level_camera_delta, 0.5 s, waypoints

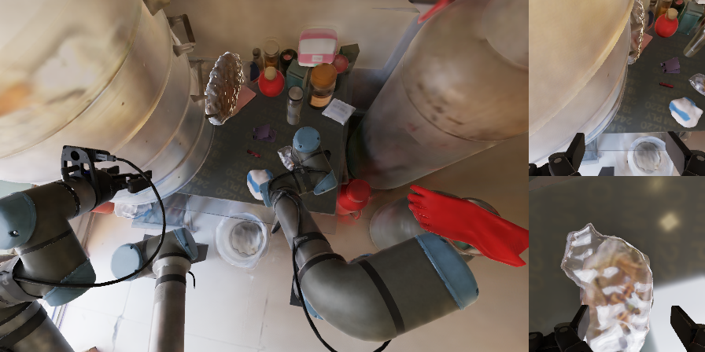R 65 1006 283, 0 100 1, -39 1 -92, 87. L -387 619 167, 8 87 49, 99 0 -16, 88. Camera 1573, -8 97 23, 100 8 0

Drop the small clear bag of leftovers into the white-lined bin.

R501526499500500500499
